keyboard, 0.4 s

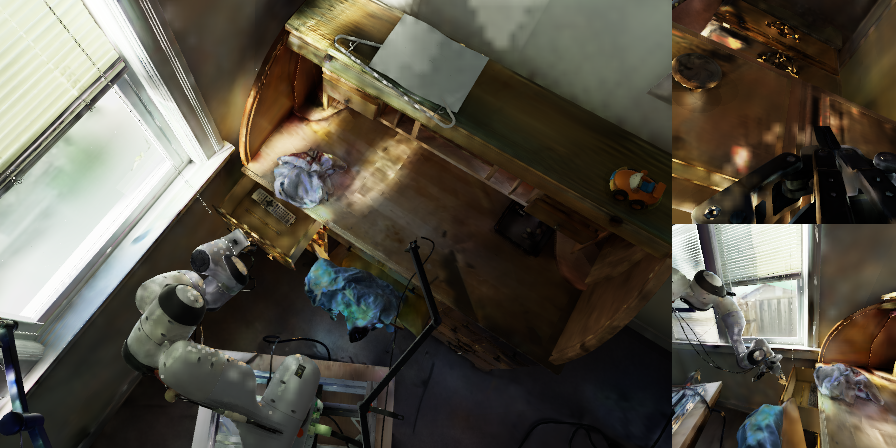R -321 1578 460, 22 87 43, -97 15 20, 1. Camera 1666, 0 95 32, 100 0 0

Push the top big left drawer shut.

> d27 w39 i4 e4 j2 x1
